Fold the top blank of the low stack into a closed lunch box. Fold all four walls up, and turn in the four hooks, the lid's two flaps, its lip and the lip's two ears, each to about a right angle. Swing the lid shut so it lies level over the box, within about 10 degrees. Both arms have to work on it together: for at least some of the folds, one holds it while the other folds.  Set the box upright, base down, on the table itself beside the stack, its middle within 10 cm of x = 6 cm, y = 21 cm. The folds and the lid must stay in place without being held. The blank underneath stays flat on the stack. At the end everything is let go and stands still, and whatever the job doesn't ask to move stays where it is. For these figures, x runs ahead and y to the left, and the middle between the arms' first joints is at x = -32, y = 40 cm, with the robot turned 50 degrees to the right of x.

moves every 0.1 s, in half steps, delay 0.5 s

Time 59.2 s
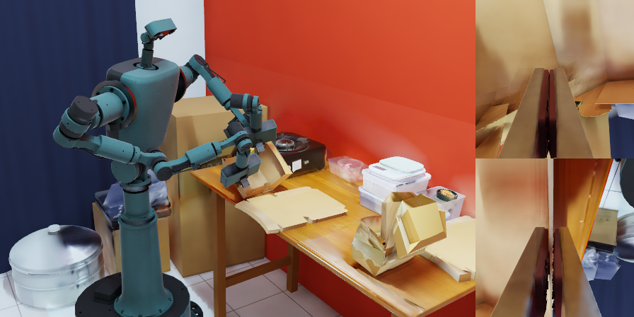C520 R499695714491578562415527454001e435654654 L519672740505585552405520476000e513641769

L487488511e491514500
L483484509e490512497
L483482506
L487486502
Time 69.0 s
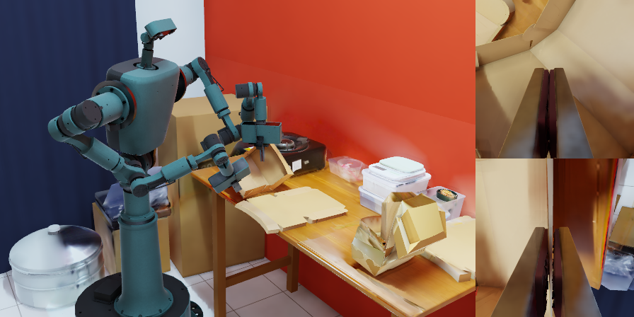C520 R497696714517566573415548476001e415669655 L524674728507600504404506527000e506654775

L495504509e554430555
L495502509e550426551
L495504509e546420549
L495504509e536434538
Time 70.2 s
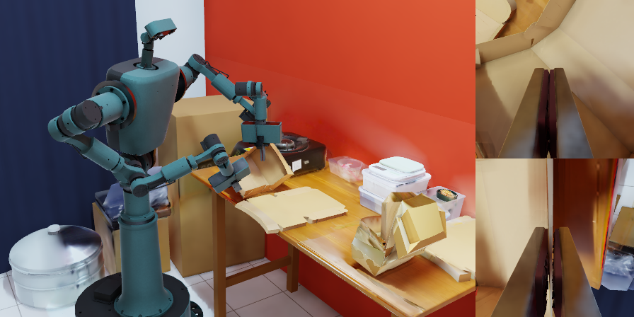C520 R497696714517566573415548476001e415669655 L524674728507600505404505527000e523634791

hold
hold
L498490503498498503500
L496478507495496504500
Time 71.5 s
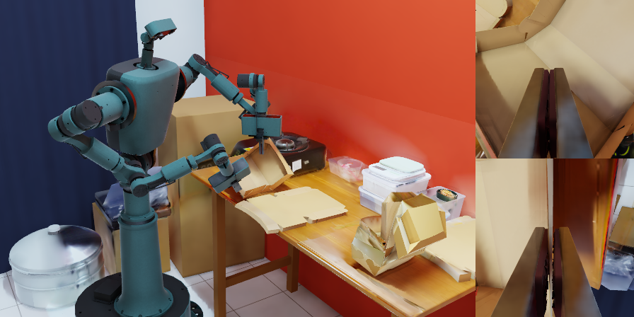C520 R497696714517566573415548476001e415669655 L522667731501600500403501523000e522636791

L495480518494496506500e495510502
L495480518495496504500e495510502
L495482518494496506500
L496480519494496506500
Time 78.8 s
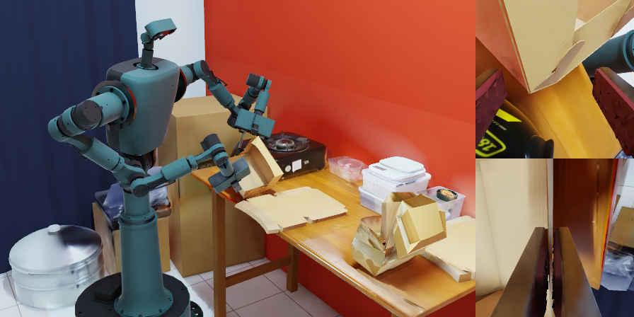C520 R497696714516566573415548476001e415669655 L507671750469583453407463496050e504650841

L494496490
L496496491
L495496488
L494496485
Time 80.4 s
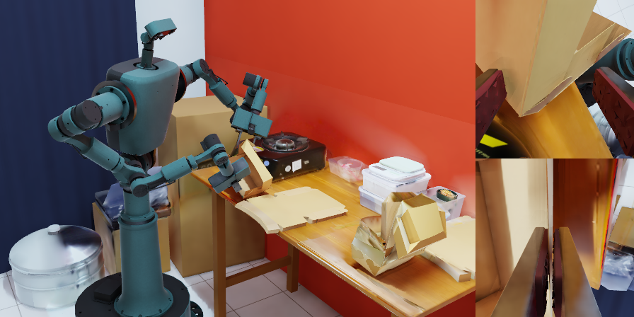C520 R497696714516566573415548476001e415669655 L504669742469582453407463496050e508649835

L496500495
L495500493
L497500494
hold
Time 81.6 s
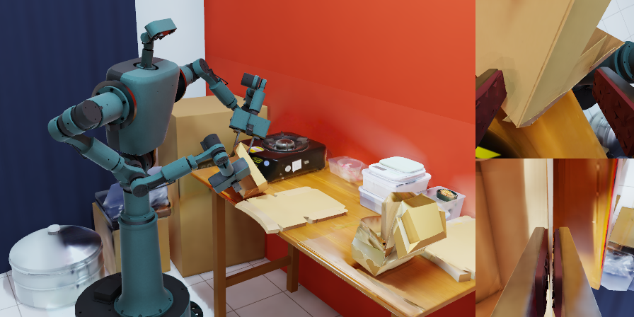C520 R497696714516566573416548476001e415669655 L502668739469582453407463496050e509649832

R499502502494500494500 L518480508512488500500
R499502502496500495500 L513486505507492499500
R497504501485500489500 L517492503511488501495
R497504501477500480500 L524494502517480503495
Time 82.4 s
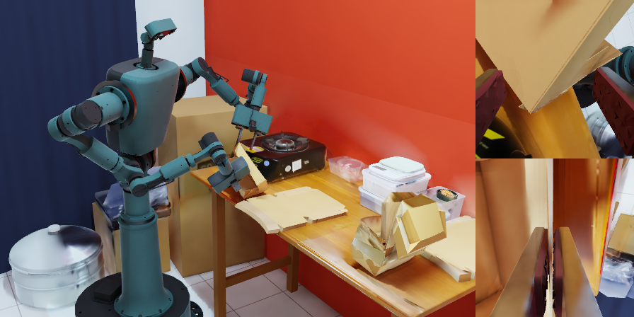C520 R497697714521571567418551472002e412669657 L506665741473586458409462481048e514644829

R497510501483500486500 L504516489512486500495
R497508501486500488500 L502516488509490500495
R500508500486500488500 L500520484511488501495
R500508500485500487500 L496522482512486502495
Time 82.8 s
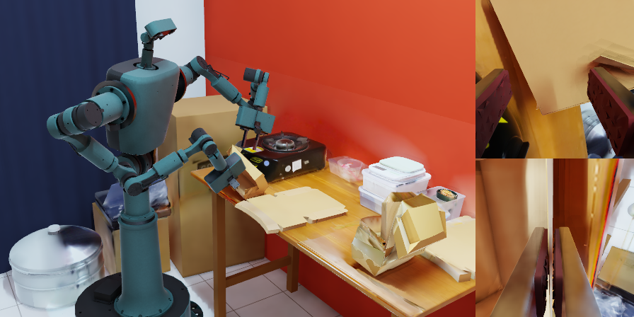C520 R497699714533578553427557462002e407670659 L510667740477592467415465462042e518641824

R500504500489500491500 L498514487509492500495
R498504499492500493500 L495512488507494499495
R500506500491500492500 L491516483509490500495
R500506500489500491500 L490518481509490500495e491526458
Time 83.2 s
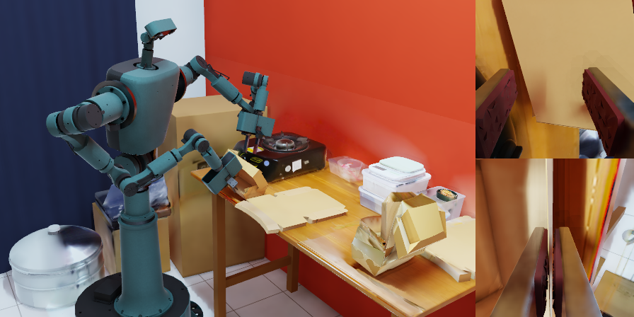C520 R497701714541580544433559455002e403671659 L511671737479594473420468450036e519641819

R499504502490500490500 L492518482509490500495e486532455
R500502500494500494500 L492510489504494500495
R500500500498498499514 L491508492502498501495
R500498500500498500510 L489512491500500500495
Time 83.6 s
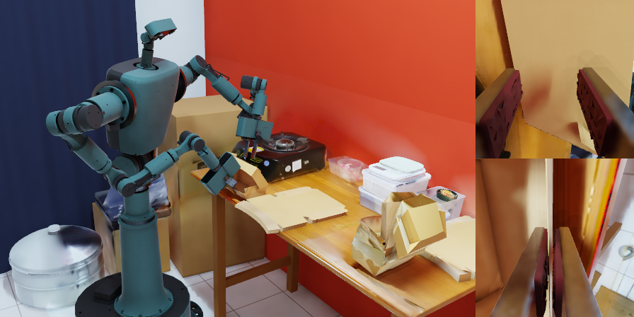C520 R497702714546580538437560451002e401672659 L509674733481596478424471442030e520642812

R497490498502500497506 L492510493500500500495e484526484
R493484496503500495500 L494508494500500500495e481528480
R493484496503500495500 L493506496500500500495
R495484497 L495504497500500500495
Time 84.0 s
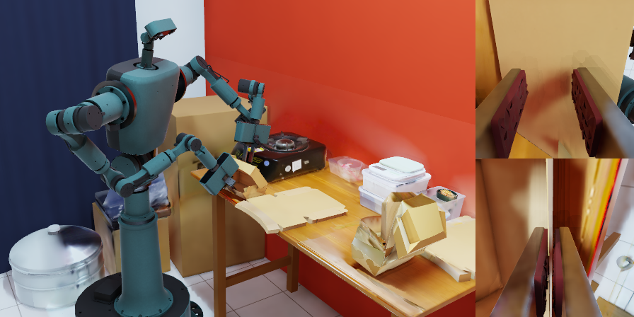C520 R497703714550580534440560448011e399672659 L508677731482596481427474437023e518647805

R496488495504500497500 L497504498500500500495
R503490499505500496500 L498502499500500500495e488516489
R507494504 L500502500500500500495e487518486
R509494505502498497500 L498502499500500500495
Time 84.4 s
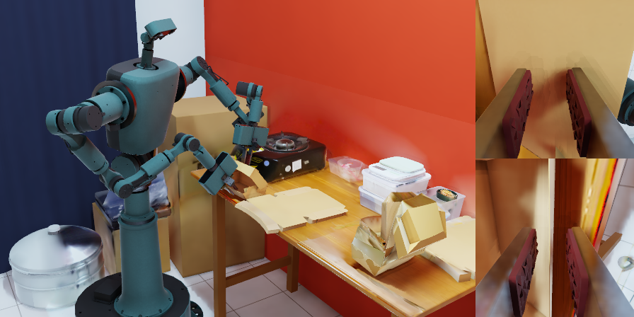C520 R496700714552578536441563449016e397673658 L506679729482596481427474437016e516650803

R509494505 L498500499500502500495
R507496504502500497500 L500500500500502500495
R505496503e496498507
R505496503 Le490512490
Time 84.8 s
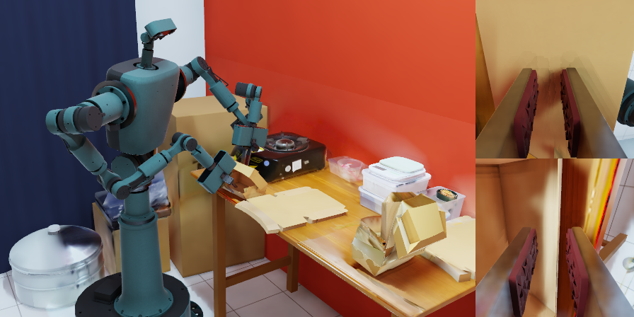C520 R496699713553576537442565451016e396674658 L506679729482597481427474437010e515652802

R505498503501500498500 Le490514490
R507498504502500497500
R507498504504500497500
R507498504504500497500
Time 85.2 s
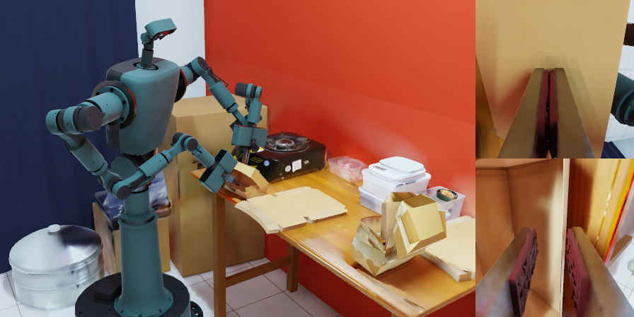C520 R497698714555574538444567451016e397674658 L505679729481596481427474437000e514653801

R503498502
R503500502
R505500503501498498500
R507500504 Le493510492
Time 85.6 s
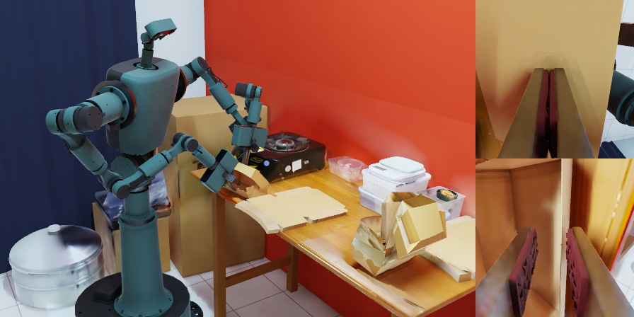C520 R499697715556573539445569452016e396673658 L506679729481597482427474437000e513654800

R507500504501500498500 Le491510491
R505498503
hold
hold
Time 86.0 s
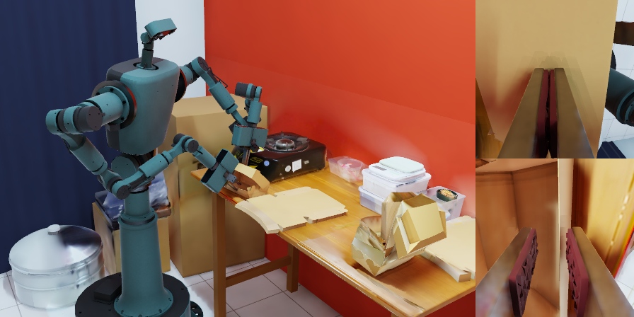C520 R500697716557572540446570453016e396673658 L506679729481597482426474437000e513654800

hold
hold
hold
hold
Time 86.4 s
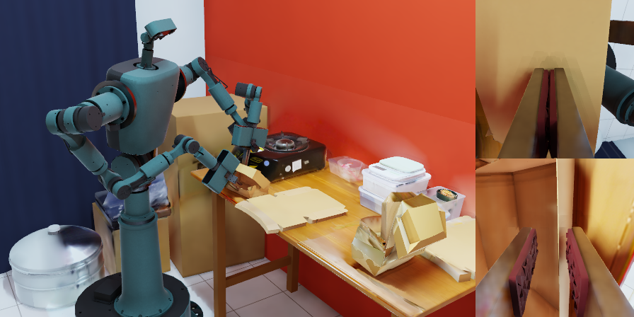C520 R501698716557571541446570453016e397674658 L506679729481597482426474437000e512655799

L511502504499502502500
L521504507498506503500
L525506509498508503500
L525506509498510503500
L525506509498508503500
L525506509498508503500
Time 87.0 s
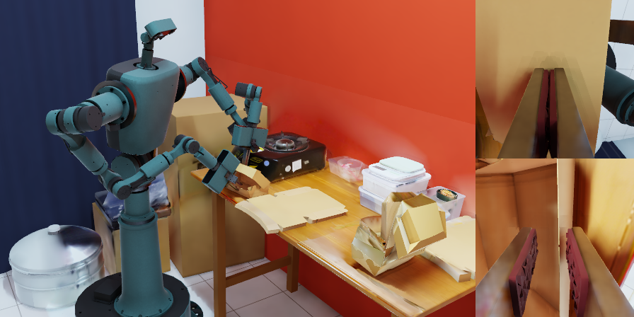C520 R501698716557571541446570453016e397674658 L506679729481596481426473439000e512655800

L525506509498508503500
L515504506
L513508505497506501500
L518512505496510503500
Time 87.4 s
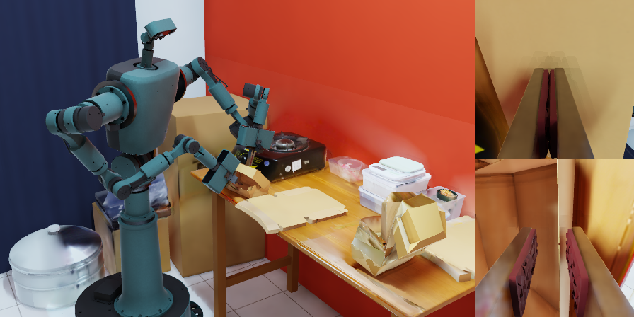C520 R501698716557571541446570453016e397674658 L511681731477596481422470444000e513654802

L523516508497510505500
L521516507498510503500
L521514507498510503500
L519512506498510503500
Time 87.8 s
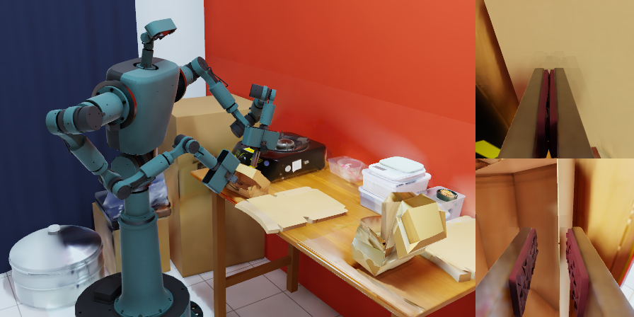C520 R501698716557571541446570453016e397674658 L515682733474595481420468449000e513653804

L515518506498510503500
L511522504497510505500
L511524504497510505500
L511524504498512503500
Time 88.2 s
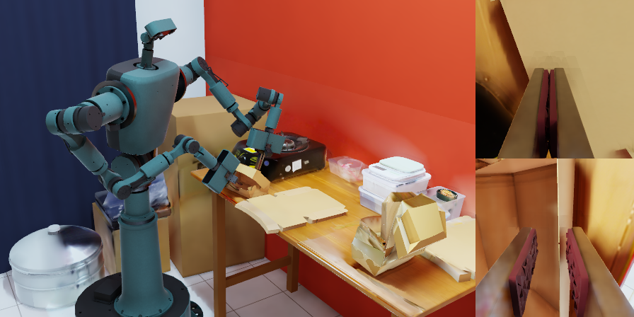C520 R501698716557571541446570453016e397674658 L520686734470594482417465457000e514652806

L511524504497512505500
L510520503496508503500
R501502498502500497500 L506522501496508503500
R501500498506498494500 L501526498498510503500
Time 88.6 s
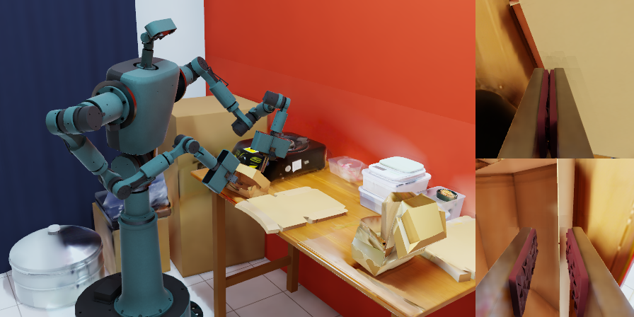C520 R501698716557571541446570453016e397674658 L523691736465592483414461466000e514652806

R501500498505498496500 L500526500498508503500
R502502497505500496500 L500526500498508503500
R501500498506500494500 L500526500498508503500
R501500498503498495500 L501522498498508503500
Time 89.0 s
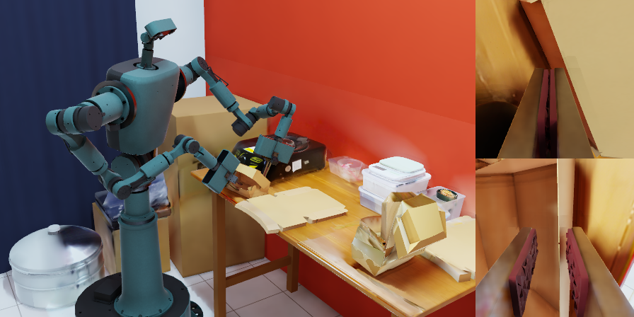C520 R501697716558570541447571454016e397674657 L525695736462591483413459473000e514652806

R501500498503498495500 L501520498498508503500
L501516498
R500502496507498492500 L496512495
R500500496510498490500 L492510493
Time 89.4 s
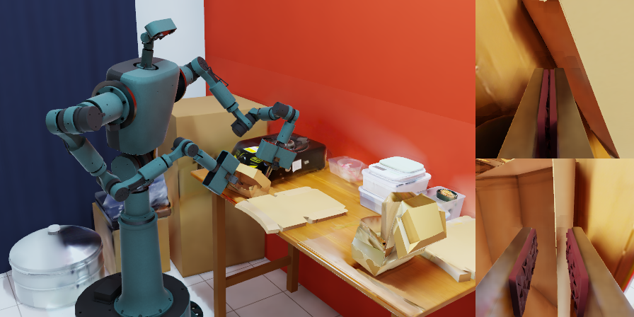C520 R501697716560567544450574456016e395675656 L526700736459590484413456478000e514652806

R501504494509498491500 L491510492
R502500497506498494500 L496504495
R503498499 L498502499
R506496506
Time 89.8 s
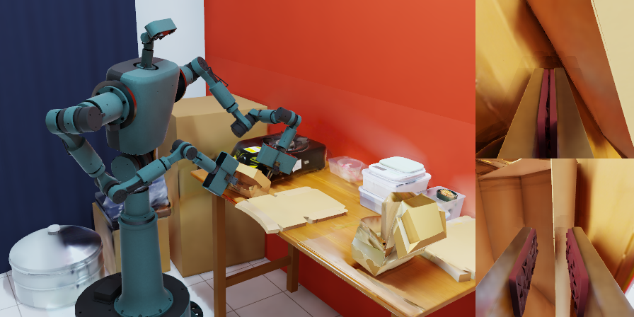C520 R502697716562563547454578457016e393676654 L526704736457589485413455482000e513653804

R509496505
R507496504
R505496503
R504498505
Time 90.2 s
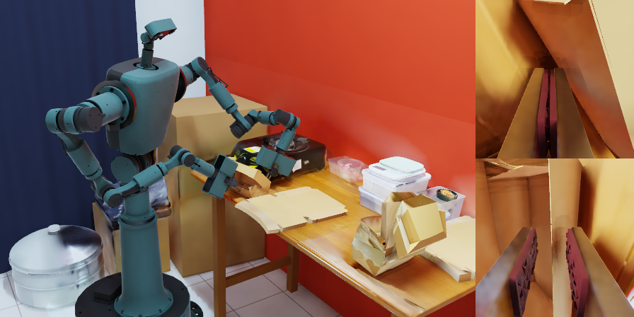C520 R502698715564558550457581460016e391678651 L525705735457589485413455482000e513654804

R506498506
R507498504
R505498503
R503498502
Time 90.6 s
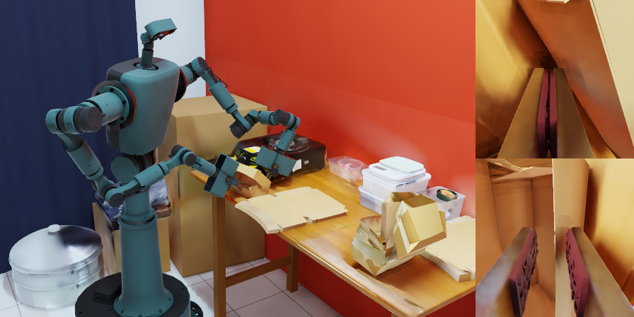C520 R503697716564558550458581460016e392678651 L525705735457589485413455482000e513654804

R505498503
R505500503
R507500504
R506500506
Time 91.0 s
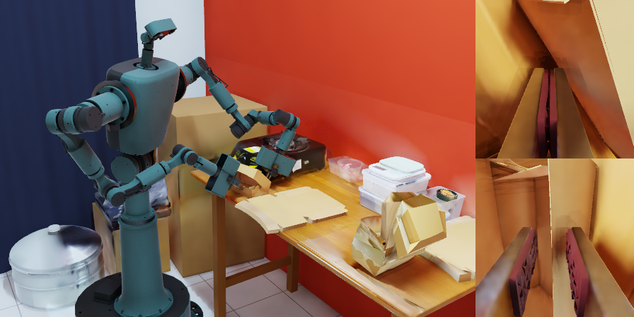C520 R504697716564558550457581460016e394677652 L525705735457589485413455482000e513654804

R506498506
R503500502
hold
hold
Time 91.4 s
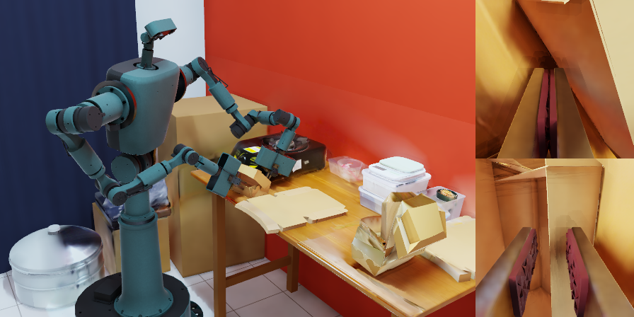C520 R506697717564558550457581460016e395677652 L525705735457589485413455482000e513654804

hold
hold
hold
hold
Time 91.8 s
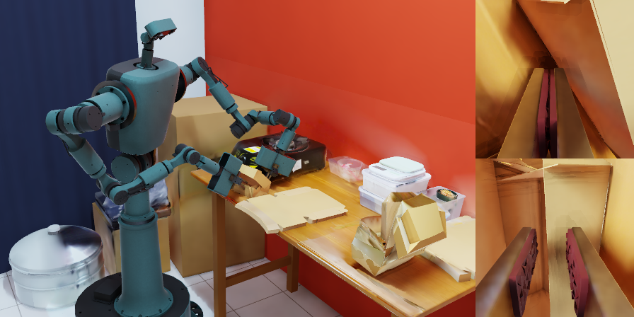C520 R506697718564558550457581460016e396676653 L525705735457589485413455482000e513654804

R494494494 L500488500501498498500
R488488489 L502476501502494497500
R485486487 L503472504503492495500
R485488487 L503472504503492495500
R485488485 L503474504502492497500
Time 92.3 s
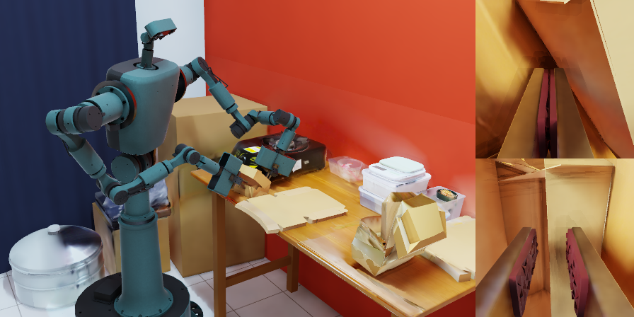C520 R506696718564558550458581460016e395676653 L525705735457589485413455482000e513654804

R485488485 L503474504502492497500
R485488485 L504472505503494495500
R488490489 L503476504502494497500
R489492487 L498478499502494497500
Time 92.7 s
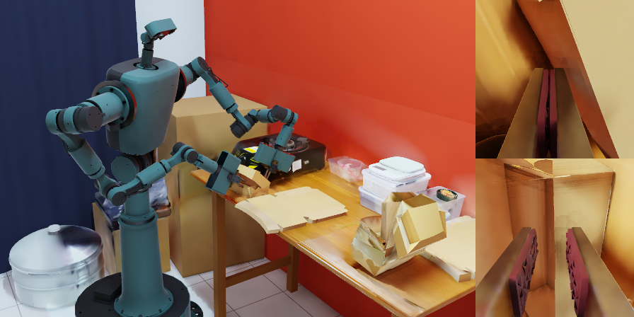C520 R504693715565558550457582461016e393677652 L524699735461591484412458476000e513653805

R488492484 L493476496502494497500
R489490482 L491476495502492497500
R487490482 L490476494503492495500
R487490482 L490474494503494495500
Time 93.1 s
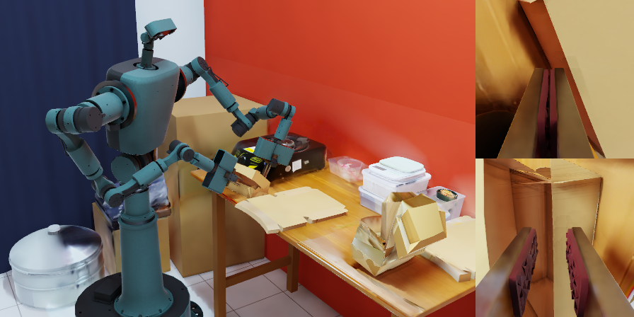C520 R501691712565558550457582461016e391678651 L525695735464592483413460472000e514652806

R489490482 L491474495500494496500
R489490482 L491474495500492496500
R491490483 L493480496502494497500
R491492483 L491482492502494497500
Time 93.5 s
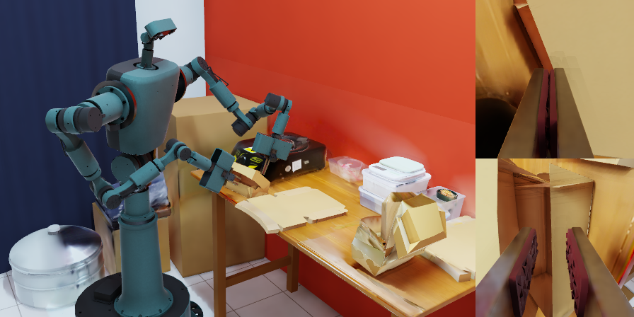C520 R499689709565557550458582461016e390679649 L523689735468593483414464465000e514651806

R491492479 L485482489502494497500
R491492479 L484482488502494497500
R493492480 L484482488503492495500
R491492479 L482482488503492495500
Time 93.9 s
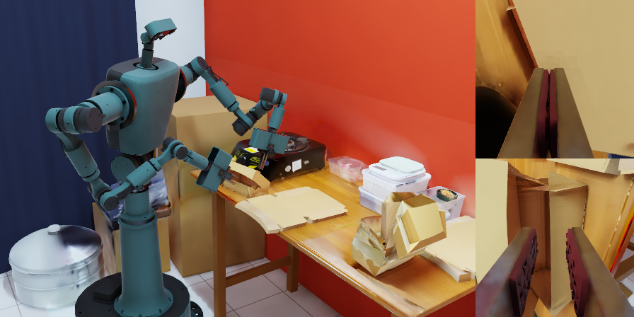C520 R497686705564557550458582461016e388680648 L521684734471594482414466460000e515651805

R491494479 L484482488502494497500
R491492479 L484482488502494497500
R495494481 L485484489502494497500
R496498491 L484490488502494497500
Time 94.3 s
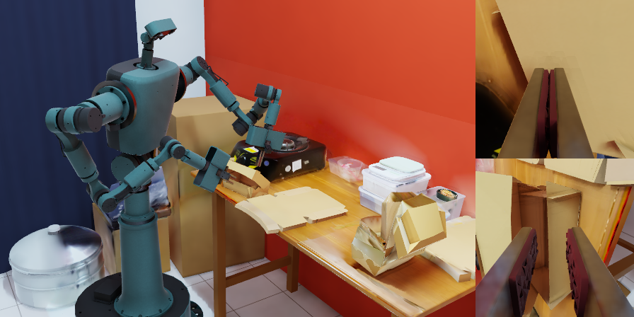C520 R495685701564558550458582461016e387680646 L518680731475595483416470455000e515650802

R499500497e494498506 L481494485503494495500
L478494483503494495500
L478494483502492497500
L478494486502492497500
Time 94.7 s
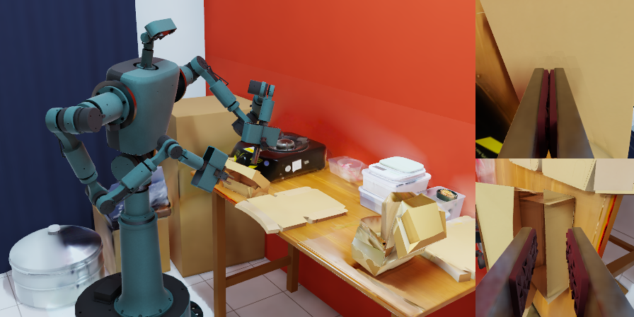C520 R493683697564558551458582461016e386681644 L514677729479596483418473450000e516650799

L478494486503492495500
L479494484503494495500
L483496486502496497500
L491510492e484520484
